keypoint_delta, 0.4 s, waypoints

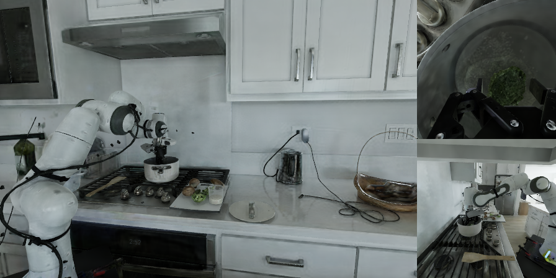R -277 415 1315, 0 100 -1, -47 0 88, 77. Camera 496, 0 16 99, 100 1 0

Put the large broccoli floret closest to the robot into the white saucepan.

R501414502496500502500500494
